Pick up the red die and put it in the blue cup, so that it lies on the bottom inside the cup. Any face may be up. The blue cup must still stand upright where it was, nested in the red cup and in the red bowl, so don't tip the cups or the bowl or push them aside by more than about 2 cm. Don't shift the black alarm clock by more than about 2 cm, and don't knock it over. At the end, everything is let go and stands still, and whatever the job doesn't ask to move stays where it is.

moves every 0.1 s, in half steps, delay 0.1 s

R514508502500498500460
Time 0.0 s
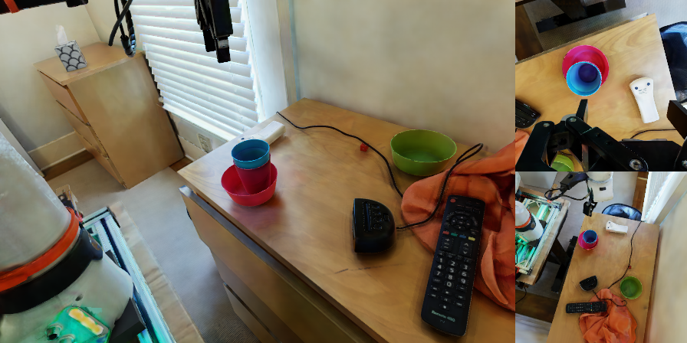C537 R473543390493600494465503594089e402438309

R531514505500496500460
R573536512500492503460
R612554518500488503460
R648570524498482504464
R668580532497480507473
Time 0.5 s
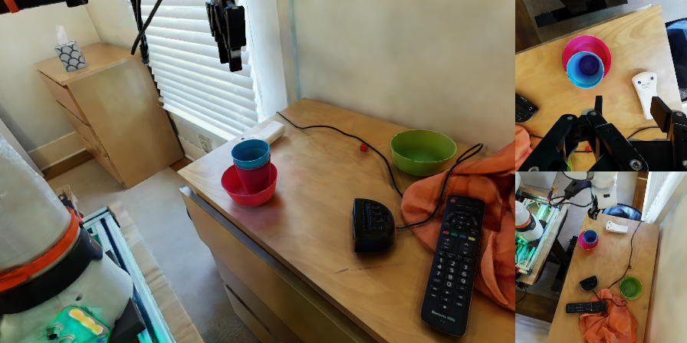C537 R481548391493600495462502592054e408438314

R676588536496476508482
R681590539496474508491
R680594541496472508500
R678594542496472508500
R677598540496472508500
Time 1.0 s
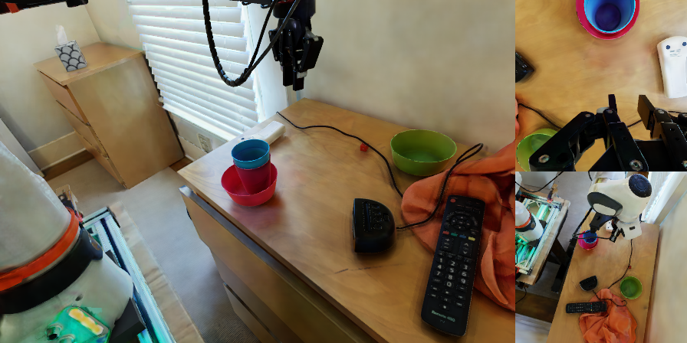C537 R509563394490599493449501586031e434442330

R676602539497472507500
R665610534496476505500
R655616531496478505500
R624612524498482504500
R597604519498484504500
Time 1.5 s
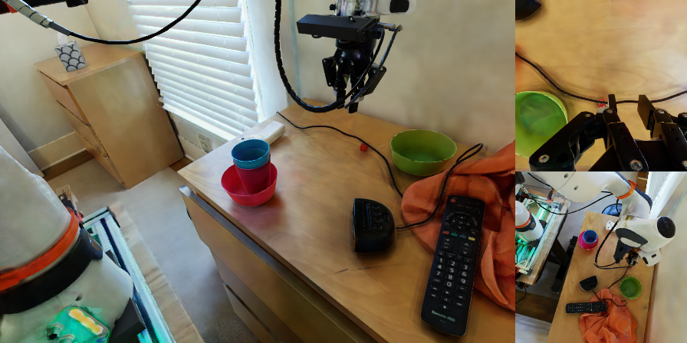C537 R535583399488599490438500578031e459457343

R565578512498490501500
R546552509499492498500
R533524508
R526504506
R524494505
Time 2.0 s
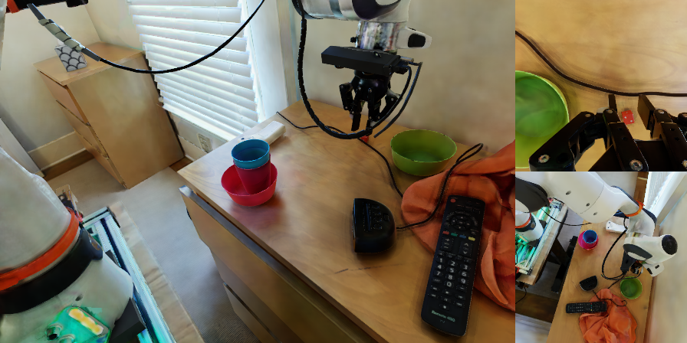C537 R542597400486598489435499576031e469468348

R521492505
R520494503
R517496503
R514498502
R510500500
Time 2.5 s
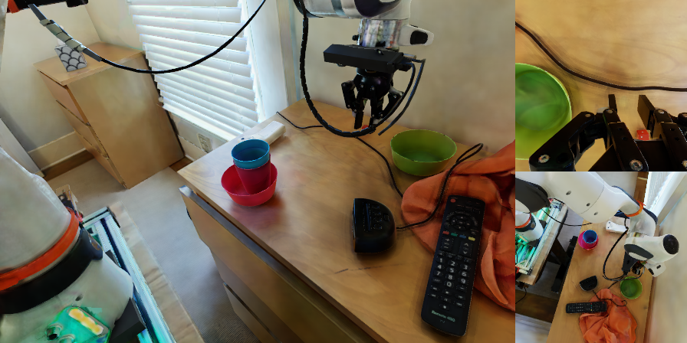C537 R544596401487599489434500575031e469469348

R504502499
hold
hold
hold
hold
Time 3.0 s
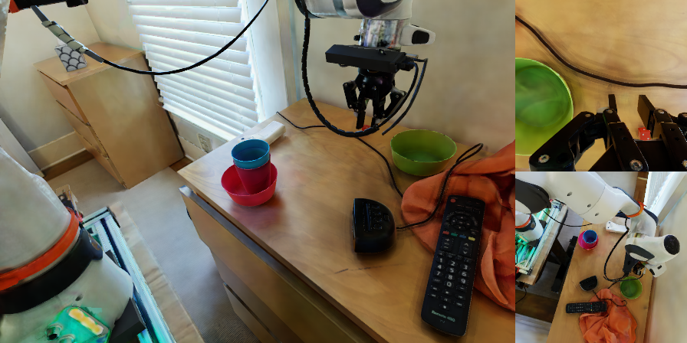C537 R545596401488599488433500574031e470469348

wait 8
R501498509503500498509
R504498519506498495509
R511502546513494488506
R518504573519492482500
R518516586522490476500
R516526587524488475500
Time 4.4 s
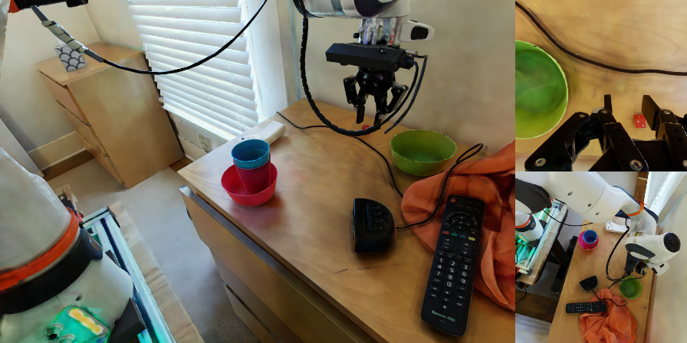C537 R548596406493600493431500573040e470470349

R511542566522490476500
R507552547520490480500
R503552525512494486500
R499548513509496491500
R499536508505498494500
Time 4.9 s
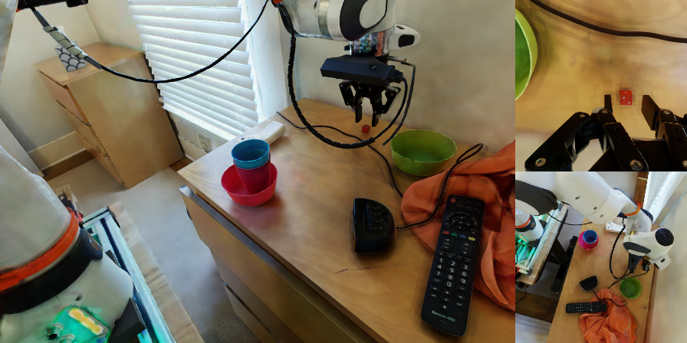C537 R550602417504600504427500569040e471472351

R499524508505498496500
R497514507
R500506507
R500504507
R500504507
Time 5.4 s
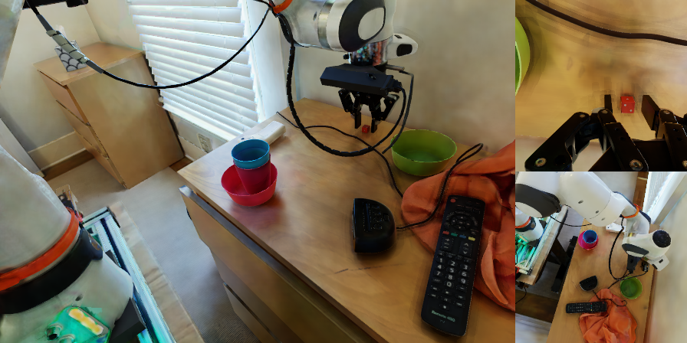C537 R550606417504600505427500568040e472474352

R500504507
R499504506
R497504502
R496504501
R496502498
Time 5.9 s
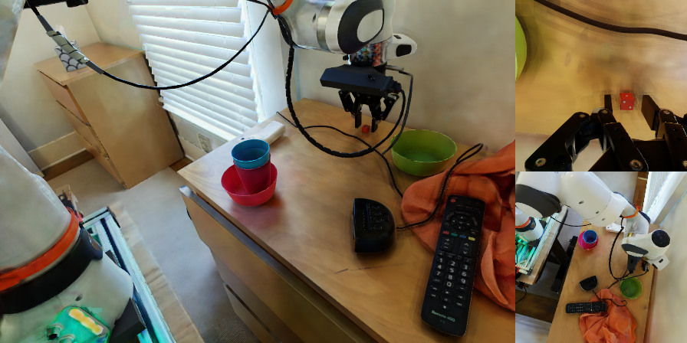C537 R551606418506600506427500568040e472474352

hold
hold
hold
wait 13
R500496500500500500461
R500498500500500500461
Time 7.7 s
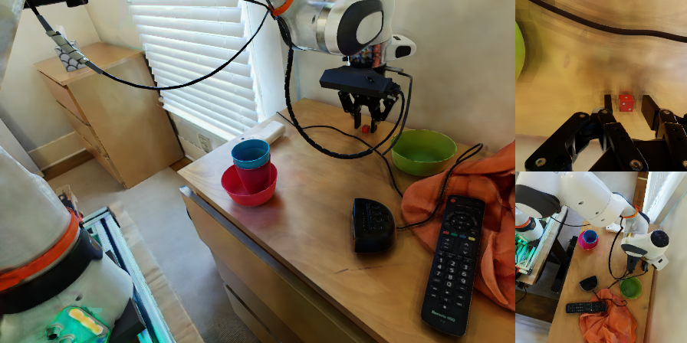C537 R550607418506600507427500568038e472474351

R499498498500500500463
R497500500500500500473
R497500500500502500482
R499500498500502500486
R496484498500502500486
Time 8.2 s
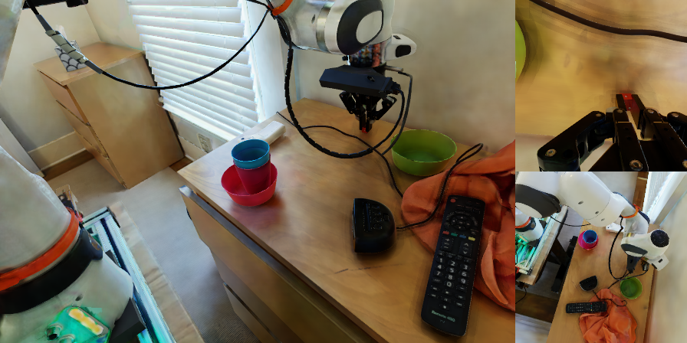C537 R550606418506600507427500568014e471473351

R494466495500502500486
R472428481
R448396466
R410380444
R380374426
R354388410496502505490
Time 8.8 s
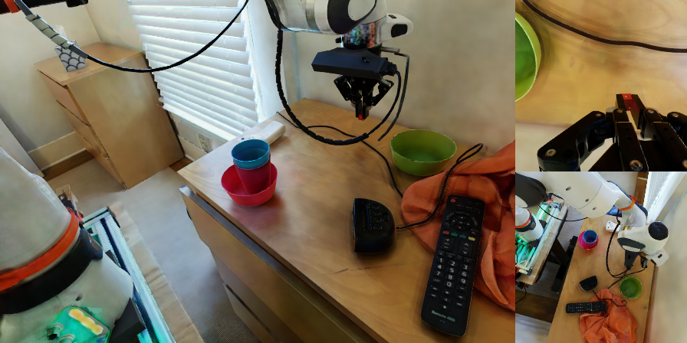C537 R545593415508599507426501567014e464464346

R337402401496504508490
R328422395496504508490
R327434393496504508490
R328446392496504508490
R331452395496504508490
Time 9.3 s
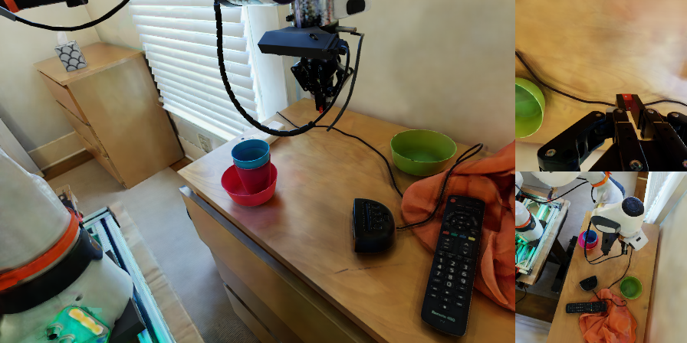C537 R518578399505600504426501567014e442445334

R335462397495502506490
R340468401496502505490
R359476417
R378482430500502503490
R412486453
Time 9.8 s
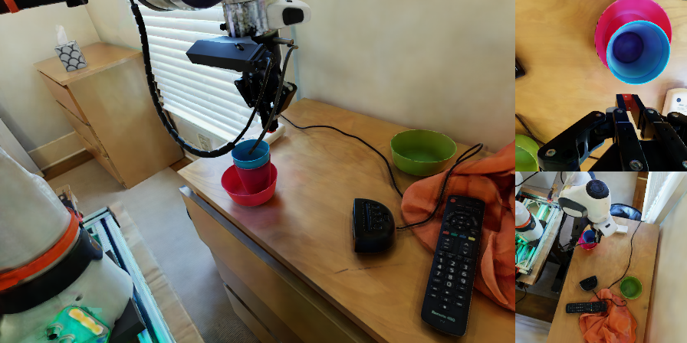C537 R490575380502600499426502568014e418438321

R439488473
R465486493
R484486504
R493486515
R497488517
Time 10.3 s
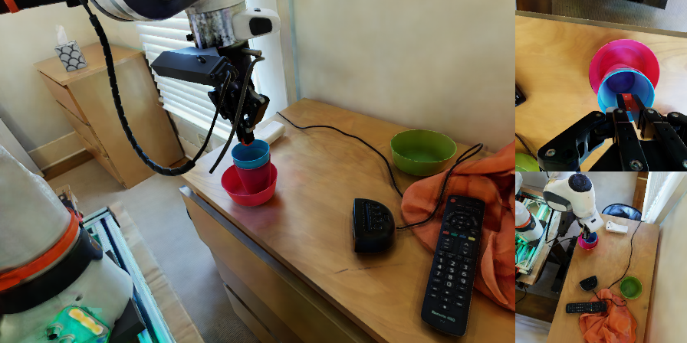C537 R481575373503600498427503568014e407437315

R498488518504500505490
R498488518504500505490
R500488517
R502490516
R504492512
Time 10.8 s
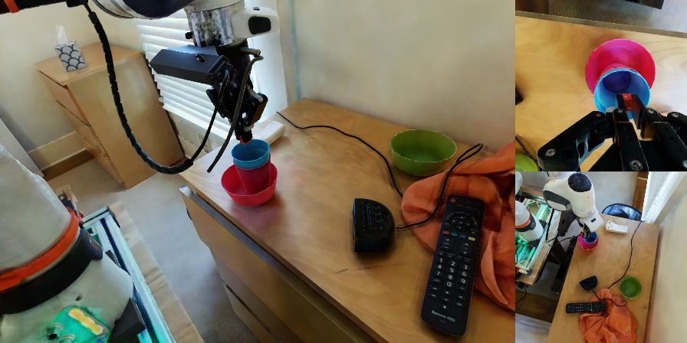C537 R480574374501600500427501568014e406438314

R505496506
hold
hold
R502504499
R502504499
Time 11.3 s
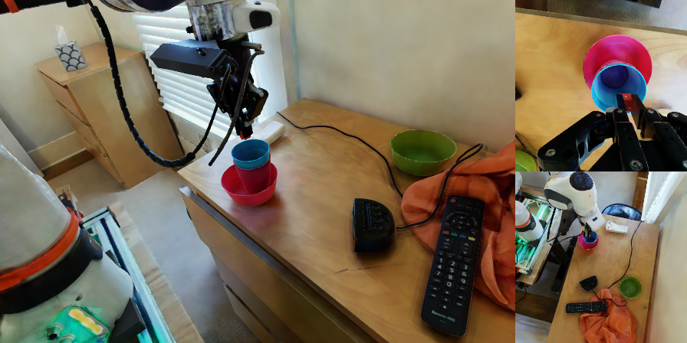C537 R480573375501600500427500568014e406438314

R502504499
R500504500
R500504500
R500504500
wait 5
R503512500
R504522499
R504548499
R506568498
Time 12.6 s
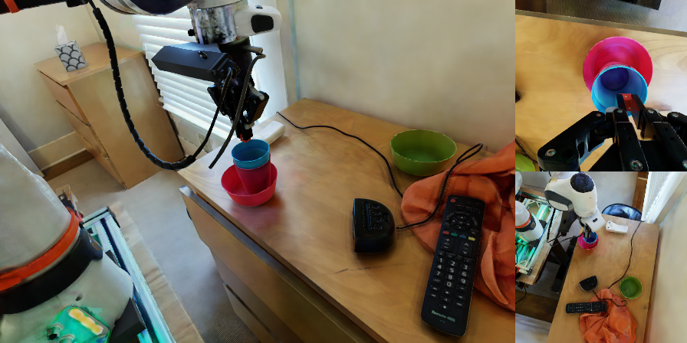C537 R480575375500600500427500568014e408437315

R505580496
R503582493
R501570492
R501558492
R503540490
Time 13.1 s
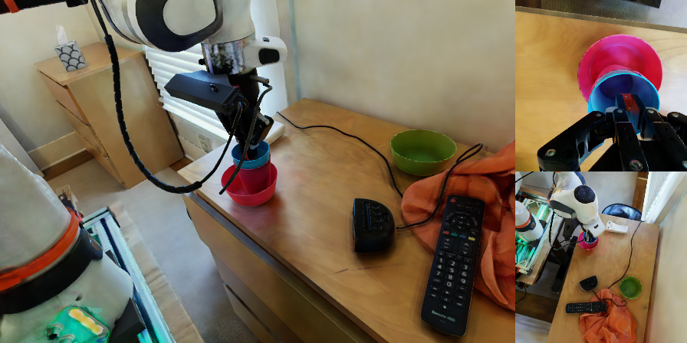C537 R480587376499600500427499568014e419438322

R504528492
R504516492
R505508494
R505502494
R505500494
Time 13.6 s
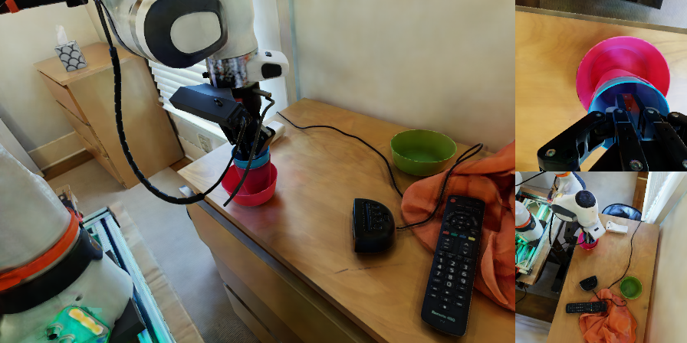C537 R480591376498600500426498568014e424438325

R505500494
R505500494
R503500493
R496502495
R495502496
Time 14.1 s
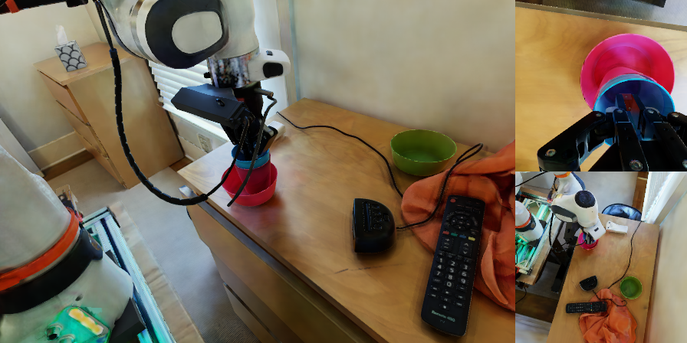C537 R481591375500600500426500567014e424438325

R493500497
hold
hold
R502496499
R502496499
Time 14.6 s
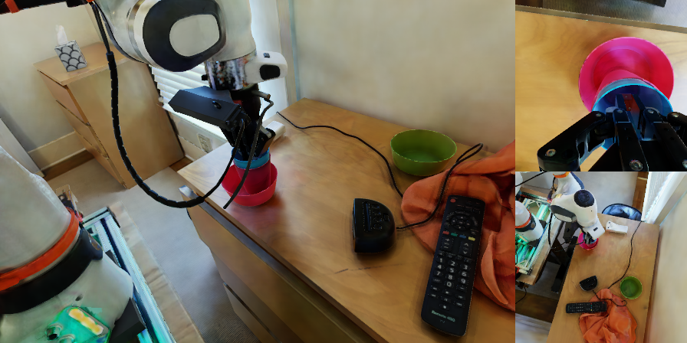C537 R481592375500600500427500568014e424438325

R502496499
R500496500
hold
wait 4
R499500498500500500514
R499500498500500500511
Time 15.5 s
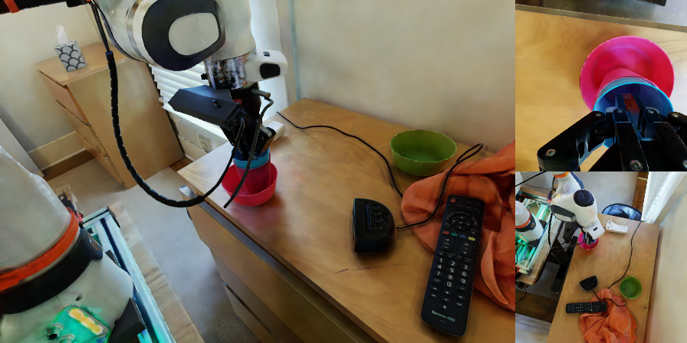C537 R481591375501600500427500568014e424438325

R500498500500500500511
hold
R500490500
R500482500
R498454501
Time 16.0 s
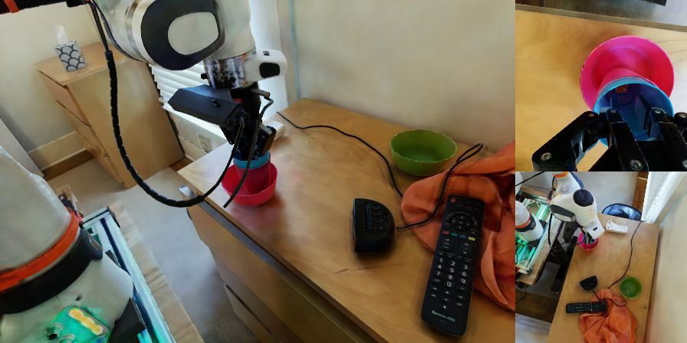C537 R481591375501600500427501568025e422438324

R496428498
R496400501
R495380504
R496384508502500503540
R494396509504500505540
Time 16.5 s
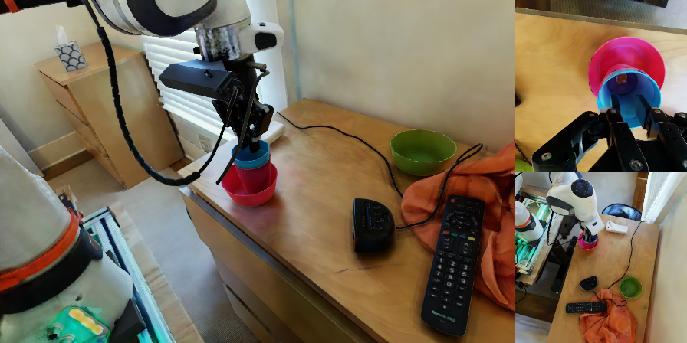C537 R482578374502600498427503568026e411437318

R493424510504500505540
R493448510505500506540
R492472513505498506540
R492486513503498508535
R492494516504498509527
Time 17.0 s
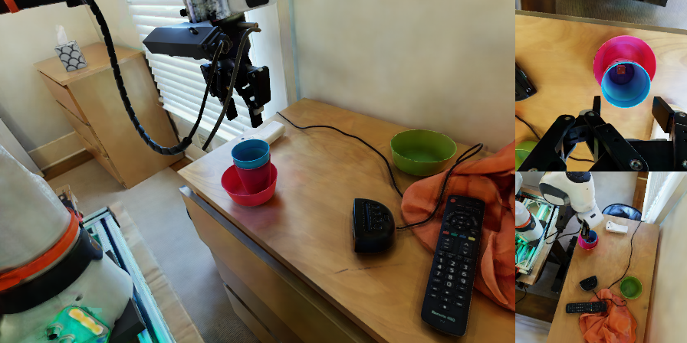C537 R482566373504600498427504569066e400439310

R493496515504498509518
R493496515504498509510
R494496516504498509500
R496496515503498508500
R499498513
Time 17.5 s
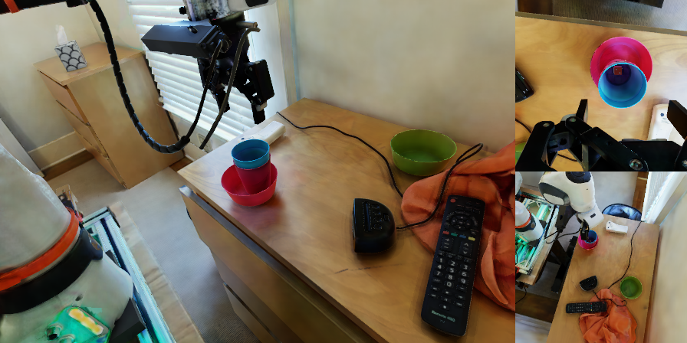C537 R481566374502600499428502569089e400439310

R501500509
R502504503
R501506502
R500504500
hold
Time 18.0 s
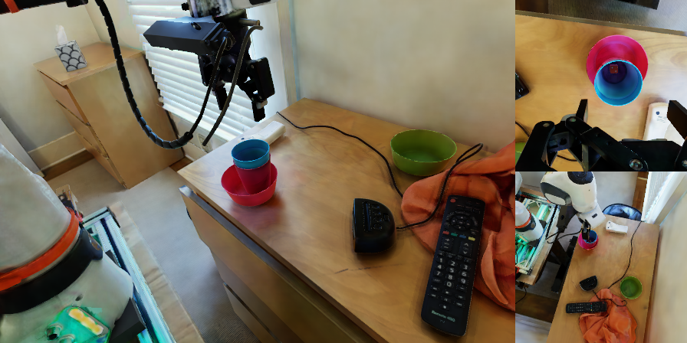C537 R481565375500600500427500568089e401438310

hold
hold
hold
hold
hold
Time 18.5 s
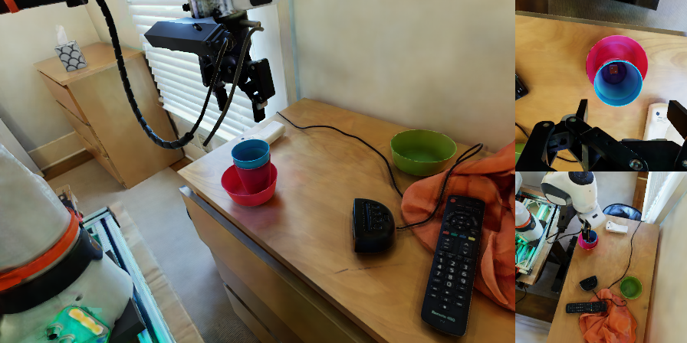C537 R481566375500600500427500568089e402438311

hold
hold
hold
hold
hold
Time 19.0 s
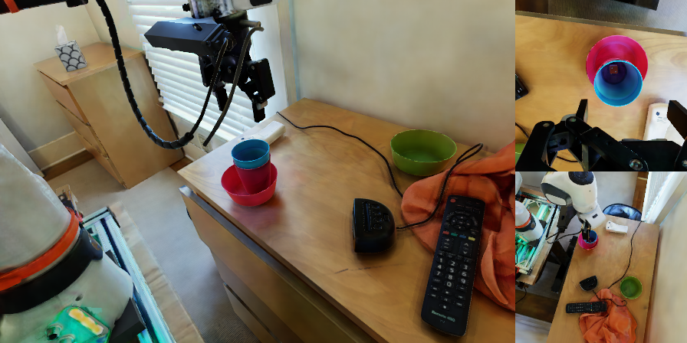C537 R481566375500600500427500568089e402438311

hold
hold
hold
hold
hold
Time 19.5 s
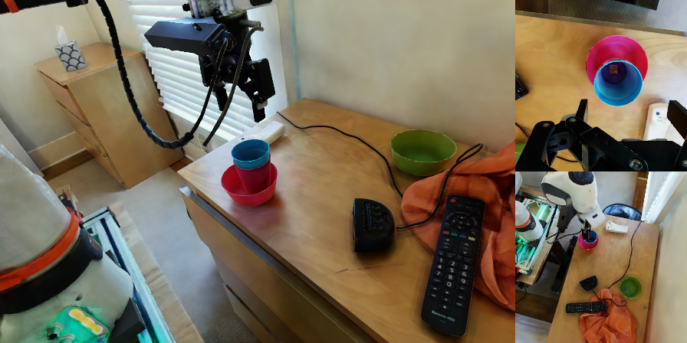C537 R481566375500600500427500568089e402438311

done
